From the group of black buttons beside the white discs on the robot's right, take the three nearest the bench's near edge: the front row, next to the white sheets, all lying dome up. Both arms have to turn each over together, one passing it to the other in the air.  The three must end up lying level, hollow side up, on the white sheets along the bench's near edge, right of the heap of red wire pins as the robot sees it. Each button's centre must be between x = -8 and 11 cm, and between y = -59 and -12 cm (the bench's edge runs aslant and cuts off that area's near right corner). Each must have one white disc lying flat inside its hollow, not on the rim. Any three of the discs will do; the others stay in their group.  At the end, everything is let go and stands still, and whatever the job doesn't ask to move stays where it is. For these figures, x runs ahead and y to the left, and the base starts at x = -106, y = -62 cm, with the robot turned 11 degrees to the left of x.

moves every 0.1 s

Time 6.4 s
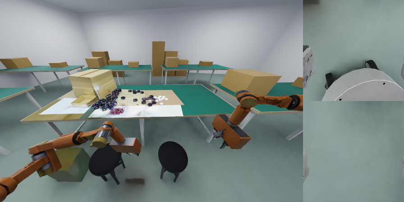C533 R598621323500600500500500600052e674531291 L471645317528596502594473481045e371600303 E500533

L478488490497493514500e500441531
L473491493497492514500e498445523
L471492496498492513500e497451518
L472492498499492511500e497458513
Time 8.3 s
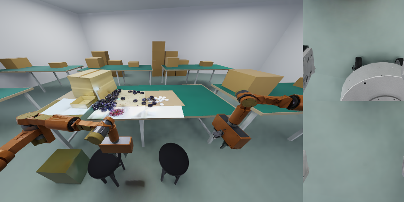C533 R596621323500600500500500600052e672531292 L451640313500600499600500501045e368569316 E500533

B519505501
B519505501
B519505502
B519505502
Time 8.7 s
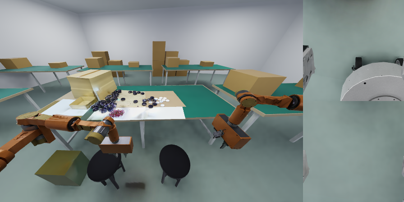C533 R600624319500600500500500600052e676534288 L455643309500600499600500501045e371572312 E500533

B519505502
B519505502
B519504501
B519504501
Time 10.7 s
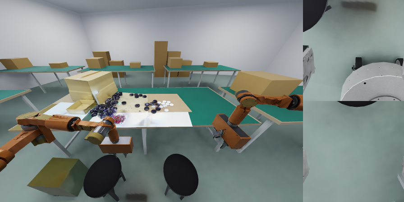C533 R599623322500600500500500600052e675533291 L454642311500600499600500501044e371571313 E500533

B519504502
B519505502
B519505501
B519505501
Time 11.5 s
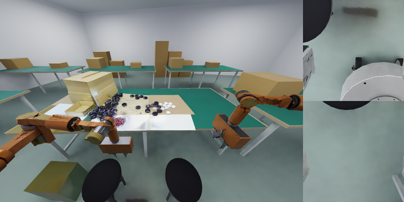C533 R600617324500600500500500600052e676527293 L455637313500600499600500501044e371566315 E500533

B519504502
B519504502
B519504501
B519505501
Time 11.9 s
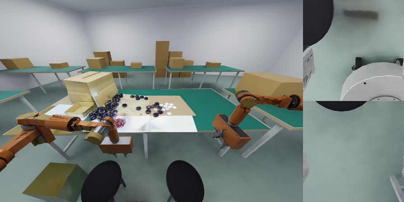C532 R602624324500600500500500600052e678534293 L457643314500600499600500501044e373572317 E500533

B519505501
B519505501
B519505502
B519504502
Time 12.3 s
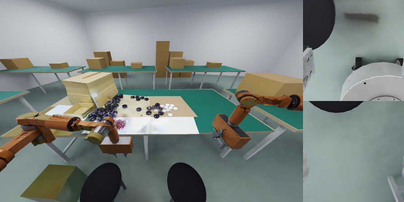C533 R599623324500600500500500600052e676533293 L455642313500600499600500501044e371571315 E500533

B519504502
B519504502
B519505501
B519505501
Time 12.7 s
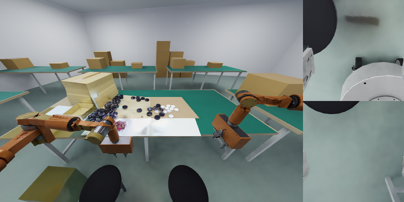C532 R598622324500600500500500600052e674532292 L453641313500600499600500501044e369570316 E500533

B519505501
B519505502
B519505502
B519505502
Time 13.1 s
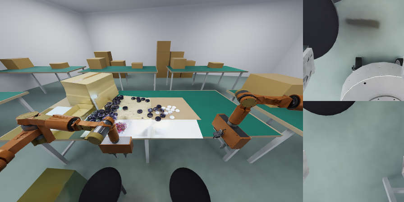C532 R599620324500600500500500600052e675530292 L454639314500600499600500501044e371568316 E500533

B519504502
B519504501
B519504501
B519505501
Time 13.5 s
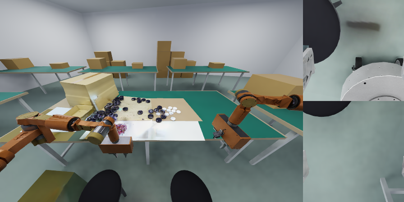C533 R601621324500600500500500600052e678531293 L457640313500600499600500501044e373570315 E500533

B519505502
B519505502
B519505502
B519504501
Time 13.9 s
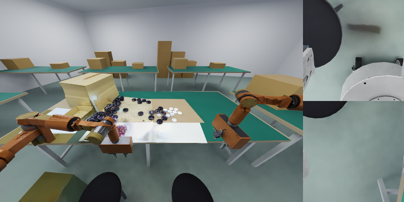C532 R600620325500600500500500600052e676530293 L455639315500600499600500500044e371569318 E500533

B519504501
B519504501
B519505502
B519505502
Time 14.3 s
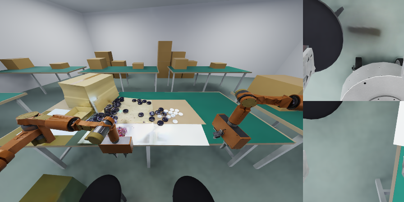C533 R599622323500600500500500600052e675532291 L455641313500600499600500500044e371570316 E500533

B519505502
B519505502
B519505501
B519504501
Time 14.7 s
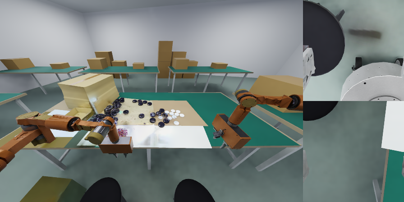C533 R600622322500600500501500600052e676532291 L455641313500600499600500500044e371570315 E500533

B519504501
B519504502
B519505502
B519505501
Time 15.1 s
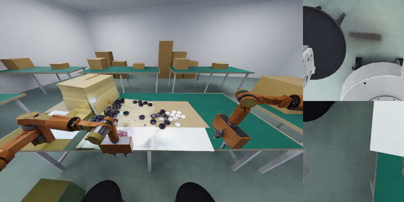C533 R597621319500600500500500600052e673531288 L452640310500600499600500501044e369569312 E500533

B519505501
B519505502
B519504502
B519504502
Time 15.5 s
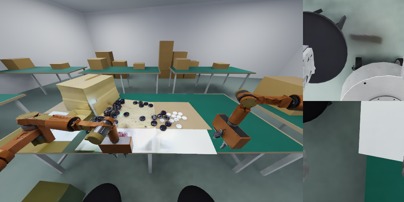C533 R603617325500600500500500600052e679526293 L458636315500600499600500501044e374565317 E500533

B519504501
B519505501
B519505501
B519505502
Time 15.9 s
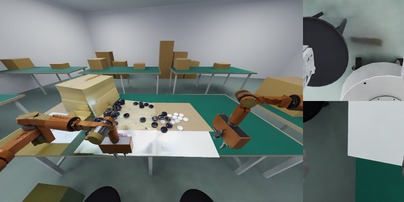C532 R599622324500600500500500600052e675532292 L454641314500600499600500500044e370571317 E500533

B519505502
B519505502
B519505501
B519504501
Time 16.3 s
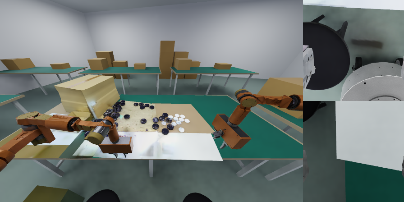C533 R599623322500600500501500600052e675533290 L454642313500600499600500500044e371571315 E500533

B519504501
B519504502
B519505502
B519505502
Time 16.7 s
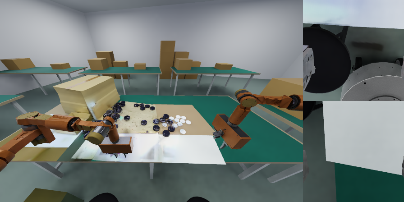C532 R600625327500600500500500600052e676535296 L455644317500600499600500501044e371573320 E500533

B519505502
B519505501
B519504501
B519504501
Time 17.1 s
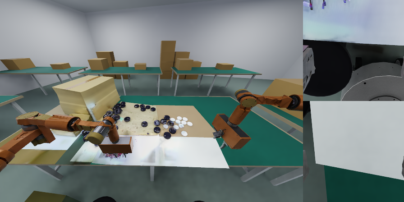C533 R600620323500600500500500600052e676530292 L455639313500600499600500501044e371568315 E500533

B519504502
B519505502
B519505501
B519505501
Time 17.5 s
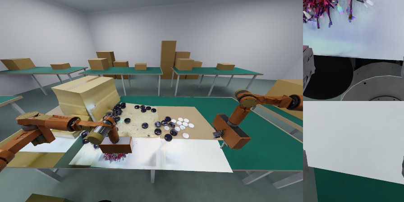C533 R597624325500600500499500600052e674534295 L452643313500600499600500502044e369572314 E500533

B519505502
B519504502
B519504502
B519504502
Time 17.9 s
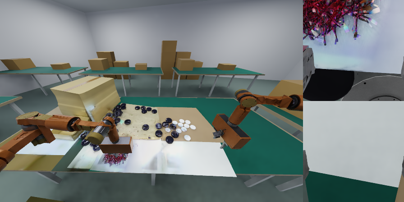C532 R602621325500600500501500600052e678531294 L457640316500600499600500500044e374569318 E500533

B519505501
B519505501
B519505501
B519505501
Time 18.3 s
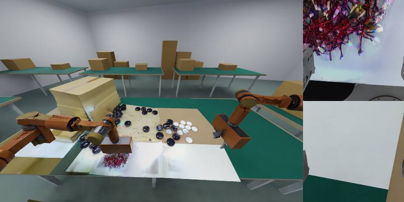C533 R600623322500600500500500600052e676532291 L455642311500600499600500501044e371571313 E500533

B519504502
B519504502
B514503501
B509503501
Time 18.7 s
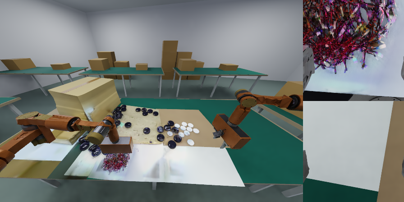C532 R598621324500600500501500600052e674531292 L454640315500600499600500500044e370569317 E500533

B505502501
hold
hold
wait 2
R496501505500499499500e495500505
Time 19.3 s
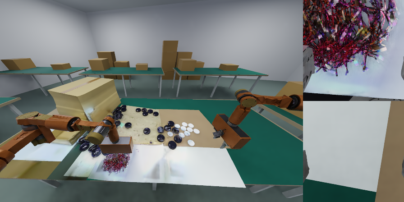C532 R598621324501600500501500600052e673531293 L454640314500600499600500500044e370569317 E500533

R485501518500495499500e482500518
R469502533501491498500e465500531
R451503543501488498500e447501543
R433505548501485498500e431504548
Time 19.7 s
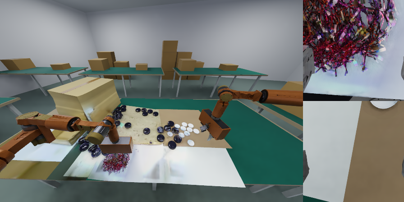C532 R583622339503600501486499599052e656532306 L454640314500600499600500500044e370569317 E500533

R418509545501483499500e418509547
R405512536500481499500e409514541
R398514524500481500500e404518533
R398516511499482501500e406520521
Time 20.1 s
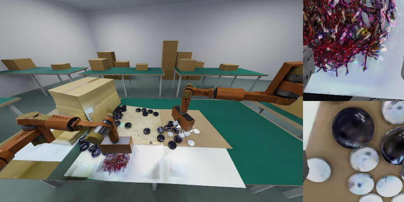C532 R543627353503600503460499592052e620537321 L454640314500600499600500500044e370569317 E500533

R405517500498484501500e412520511
R418515491497487501500e425519503
R438512488497490501500e444515499
R462508490499494501500e466509498
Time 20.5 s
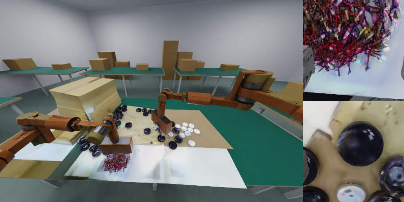C532 R513632350501600500445501583052e592544323 L454640314500600499600500500044e370569317 E500533

R486503496e488503499
R498501499
hold
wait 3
R507517507e503510501
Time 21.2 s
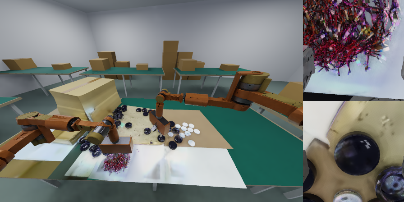C532 R511634350500600500444500583052e590546323 L454640314500600499600500500044e370569317 E500533

R521550518e510529501
R526559519e511533501
R515532508e506518500
R503507501
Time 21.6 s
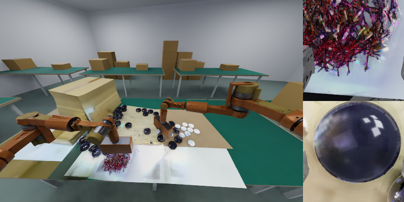C532 R519650355501600500445501583052e593554323 L454640314500600499600500500044e370569317 E500533

hold
hold
hold
R501502500500500500512
R500505500500500500512
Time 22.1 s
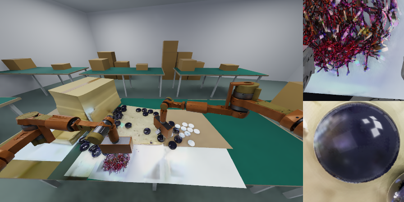C532 R519650355501600500445501583063e593555323 L454640314500600499600500500044e370569317 E500533

R500506501500500500516
R501506501499500500513
R501508501500500500505
R500511501
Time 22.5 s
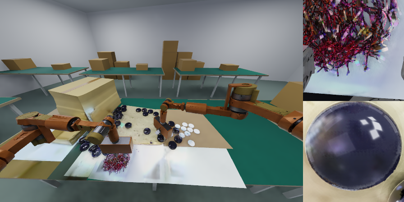C532 R519653356500600500445500583078e592556323 L454640314500600499600500500044e370569317 E500533

R500512500
R500511500
R501509500
R501507499
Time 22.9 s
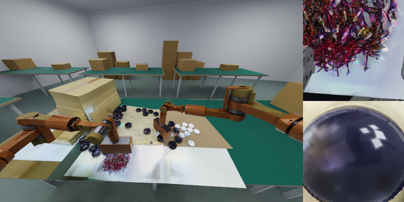C532 R519657356500600500445500583078e592559322 L454640314500600499600500500044e370569317 E500533

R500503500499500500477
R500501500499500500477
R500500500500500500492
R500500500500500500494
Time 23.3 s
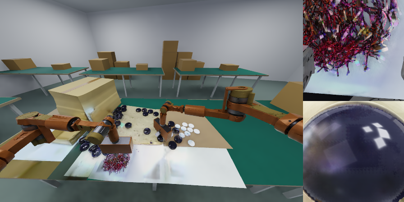C532 R519658356501600499444501583062e591559322 L454640314500600499600500500044e370569317 E500533

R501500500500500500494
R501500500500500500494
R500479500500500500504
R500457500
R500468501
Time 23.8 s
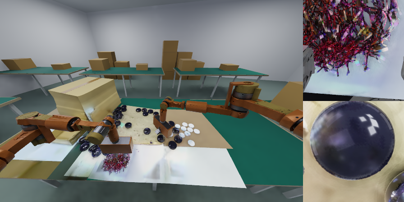C532 R519649355501600499444501583058e592554323 L454640314500600499600500500044e370569317 E500533

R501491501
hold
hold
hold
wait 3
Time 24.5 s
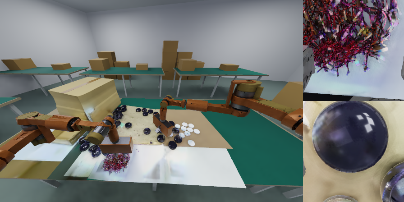C532 R518647356500600499444501583056e593553323 L454640314500600499600500500044e370569317 E500533

R500505499500500500514
R501511498500500500511
R502513498500500500512
R502513499500500500510
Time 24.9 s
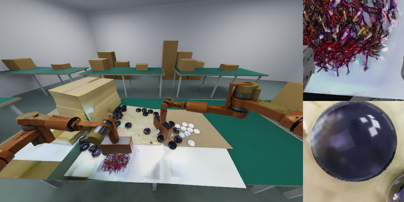C532 R519651355500600499444501583077e593555323 L454640314500600499600500500044e370569317 E500533

R501512499
R500512499
R500512500
R501511500
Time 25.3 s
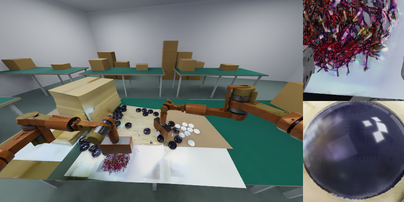C532 R519655355500600499444501583078e593558323 L454640314500600499600500500044e370569317 E500533

R500509500
R500506500
R500503500500500500477
R500501500500500500477
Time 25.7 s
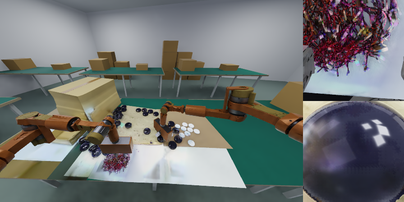C532 R519658355500600499444501583063e592559322 L454640314500600499600500500044e370569317 E500533

R500500500500500500492
R501500500500500500494
R500500500500500500494
R500500500500500500494
R501478500500500500504
R500456500
R499468502
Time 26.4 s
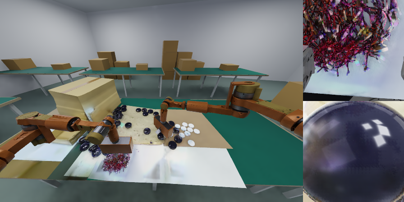C532 R519648355500600499444501583062e593554323 L454640314500600499600500500044e370569317 E500533

R500491501
hold
hold
hold
R498494497498503507500 L508495504499500492500
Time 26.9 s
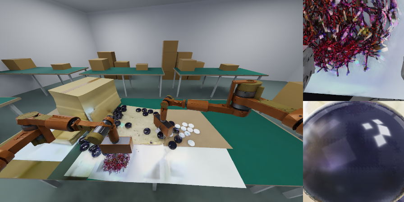C532 R519646355498600499445500583062e596553323 L454640315502600499600498500044e369570317 E500533

R496487494496505515500 L515490509499500485500
R497485494496506517500 L516488511499500483506
R497485494496506517500 L517488510499500483506
R497485493495506517500 L517488510500500483506
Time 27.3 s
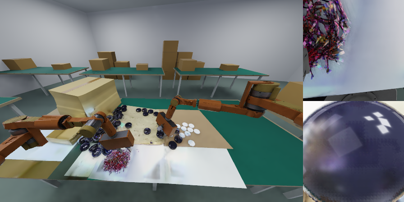C532 R517640352474596494453493588062e611555323 L462634319526596498596474499051e359572313 E500533

R497485494495506517500 L517488510499500483500e479518487
R497485494495506517500 L517488510499500482505e481520486
R497485493495506517500 L517489510499500482500
R497485493495506517500 L516488509499501483500
